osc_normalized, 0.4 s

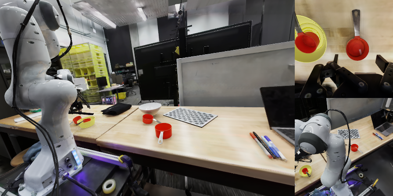R 332 318 70, 4 0 -100, 4 100 1, 87. Camera -273 -560 337, 90 38 -23, 36 -92 -13

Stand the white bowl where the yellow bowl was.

[0.258, -0.593, 0.142, -0.159, 0.004, 0.019, 0.01]
